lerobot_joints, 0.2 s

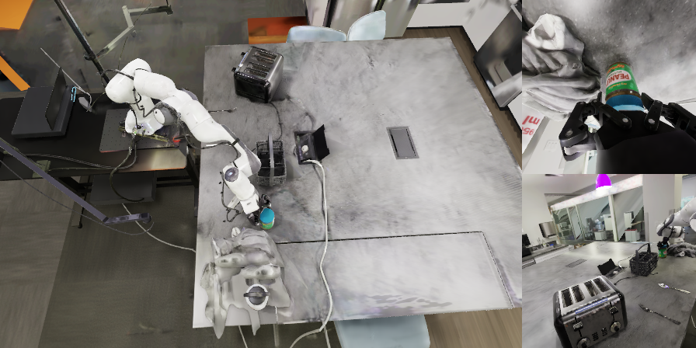R joints -35 71 -23 -53 43 148 -34, 615 -653 88, 40 -30 -87, 60 80 0, 87. Camera 551 -1101 1447, 4 45 -89, 100 -9 0
{"j1.pos": -34.9, "j2.pos": 71.3, "j3.pos": -23.1, "j4.pos": -52.9, "j5.pos": 43.2, "j6.pos": 148.2, "j7.pos": -33.7, "grip.pos": 99}

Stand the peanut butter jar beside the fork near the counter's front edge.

{"j1.pos": -35.1, "j2.pos": 72.5, "j3.pos": -23.1, "j4.pos": -51.4, "j5.pos": 43.0, "j6.pos": 148.0, "j7.pos": -33.1, "grip.pos": 54}
